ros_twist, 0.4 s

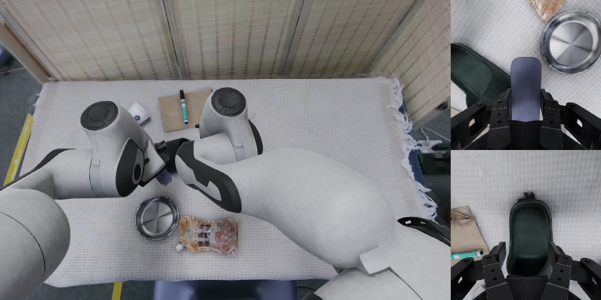R 565 18 120, 11 17 -98, -99 5 -10, 56. L 488 170 141, -1 -8 -100, -64 76 -6, 35. Camera 247 -24 910, 36 -1 -93, -2 -100 0

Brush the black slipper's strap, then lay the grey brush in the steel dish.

right_twist: {linear: {x: -0.001, y: -0.003, z: 0.078}, angular: {x: -0.01, y: 0.00, z: 0.00}}
right_gripper: {position: 0.085}
left_twist: {linear: {x: -0.113, y: 0.027, z: -0.017}, angular: {x: 0.08, y: 0.03, z: 0.43}}
left_gripper: {position: 0.000}
